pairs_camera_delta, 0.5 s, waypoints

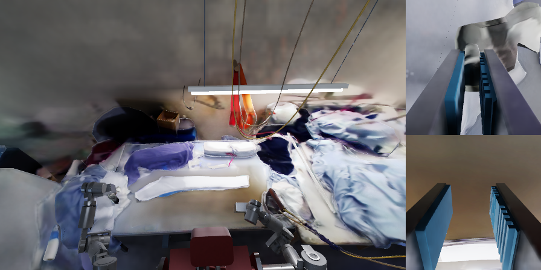R 253 473 1116, 0 49 87, -100 -1 1, 26. L -610 378 1155, -11 39 91, 95 -22 21, 9. Camera 1249, 0 -70 -71

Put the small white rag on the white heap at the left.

R: position x=+0 y=+0 z=+0 rotation rx=+0.0 ry=+0.0 rz=+0.1 grip=+1 | L: position x=-62 y=+28 z=+43 rotation rx=+0.2 ry=-0.3 rz=-0.3 grip=-9
